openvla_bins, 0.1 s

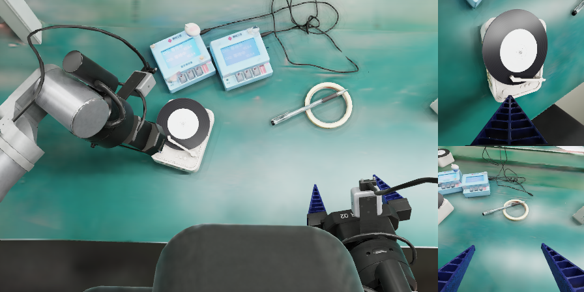R 222 67 1015, -12 -69 71, 99 -16 1, 103. L -115 5 1102, 42 22 88, 86 22 -46, 0. Camera 1152, 0 -18 -98

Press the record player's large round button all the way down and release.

128 128 128 128 128 128 255 128 128 130 128 128 128 0
